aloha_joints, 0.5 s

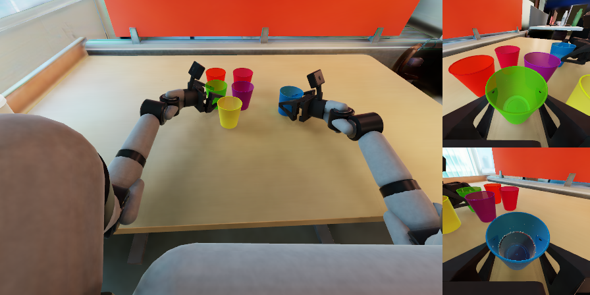R joints -7 30 1 -108 23 26 -36, 653 -173 45, 74 62 -26, 64 -77 0, 69. L joints -20 17 -8 -85 15 14 -50, 690 73 49, 55 -81 -20, -83 -56 0, 69. Torso joints 438. Base. Camera 64 56 424, 69 0 -72, 1 -100 1
[-0.355, 0.292, -0.131, -1.479, 0.259, 0.248, -0.873, 0.77, -0.119, 0.522, 0.014, -1.886, 0.393, 0.462, -0.623, 0.76, 0.438, 0.000, 0.000, 0.000]

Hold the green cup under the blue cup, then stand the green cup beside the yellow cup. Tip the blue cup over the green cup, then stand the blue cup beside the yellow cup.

[-0.363, 0.301, -0.131, -1.532, 0.273, 0.317, -0.867, 0.71, -0.136, 0.530, 0.030, -1.934, 0.422, 0.557, -0.613, 0.70, 0.438, 0.000, 0.000, 0.000]
